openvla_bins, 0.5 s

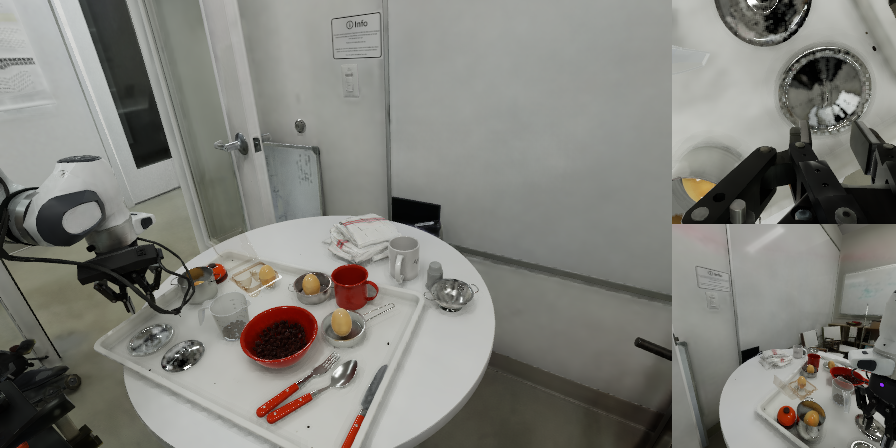R -437 181 815, 7 87 48, -89 27 -36, 31. Camera 598, -9 -88 -46

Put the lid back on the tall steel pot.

126 137 126 125 130 128 96
